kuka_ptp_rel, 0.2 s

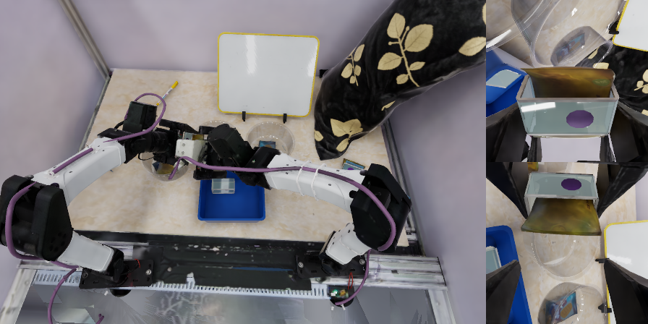R joints 53 88 62 -7 7 -44, 301 24 179, 58 60 -56, 77 -18 61, 86. L joints -20 88 59 -22 21 -94, 339 83 148, 41 -54 -74, 78 -21 59, 74. Camera -123 -47 864, 49 -2 -87, -5 -100 0

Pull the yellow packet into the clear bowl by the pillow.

R: PTP_REL {A1 0.01, A2 0.02, A3 0.06, A4 0.11, A5 0.15, A6 0.01}
R: GRIP(87.4)
L: PTP_REL {A1 0.12, A2 0.29, A3 0.12, A4 -0.31, A5 0.14, A6 -0.12}
L: GRIP(33.5)
